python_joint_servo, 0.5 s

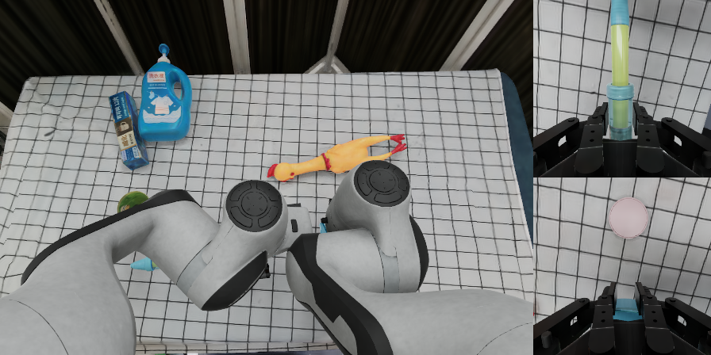R joints -1 -4 11 -156 3 151 45, 390 -178 106, -2 1 -100, -99 -14 2, 22. L joints 8 4 -44 -146 6 149 -4, 364 -21 113, 0 1 -100, -99 -13 0, 26. Camera 241 -44 852, 36 2 -93, 2 -100 -1
right.servo_j([-0.015, -0.063, 0.198, -2.723, 0.047, 2.644, 0.789])
right.gripper.move(0.022)
left.servo_j([0.137, 0.075, -0.764, -2.550, 0.104, 2.600, -0.063])
left.gripper.move(0.026)

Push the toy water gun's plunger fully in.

right.servo_j([-0.009, -0.090, 0.210, -2.744, 0.050, 2.653, 0.809])
right.gripper.move(0.023)
left.servo_j([0.137, 0.075, -0.761, -2.550, 0.105, 2.600, -0.062])
left.gripper.move(0.000)
